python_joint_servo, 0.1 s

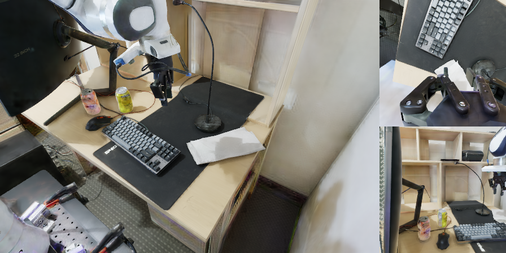R joints -10 0 6 -130 -6 133 68, 532 -49 244, 5 -6 -100, 94 35 3, 43. Camera 96 -457 623, 62 44 -65, 58 -81 0
arm.servo_j([-0.171, -0.001, 0.101, -2.267, -0.102, 2.328, 1.186])
arm.gripper.move(0.043)

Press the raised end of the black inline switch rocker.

arm.servo_j([-0.147, 0.095, 0.115, -2.193, -0.111, 2.377, 1.346])
arm.gripper.move(0.042)
